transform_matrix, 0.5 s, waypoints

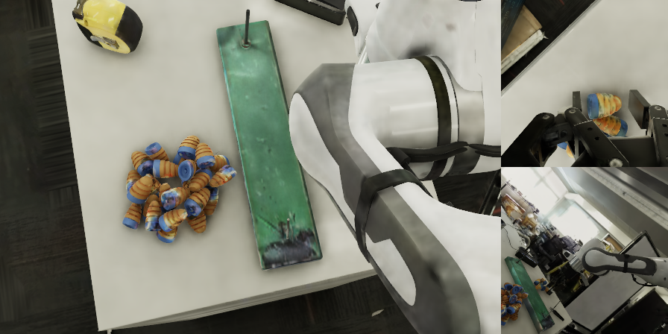R 687 -23 20, -1 0 -100, -84 55 0, 52. Camera 462 148 700, 26 -2 -97, -8 -100 0
matrix: -0.547 -0.837 -0.006 0.687 -0.837 0.547 -0.001 -0.023 0.004 0.004 -1.000 0.020; gripper: 0.052

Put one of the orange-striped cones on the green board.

matrix: -0.547 -0.837 -0.005 0.689 -0.837 0.547 -0.002 -0.023 0.005 0.003 -1.000 0.016; gripper: 0.012
